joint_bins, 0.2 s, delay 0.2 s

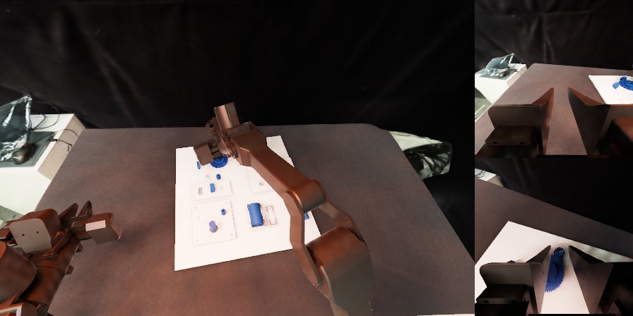R joints 24 143 120 -23 -2 -2, 587 21 51, 62 32 -72, 46 -89 0, 29. L joints 10 63 19 26 -1 0, 340 313 138, 93 18 -31, 19 -98 0, 23. Camera 164 -24 556, 59 -2 -81, -2 -100 1

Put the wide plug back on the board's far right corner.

134 120 120 119 135 142 86 128 128 128 128 128 128 68
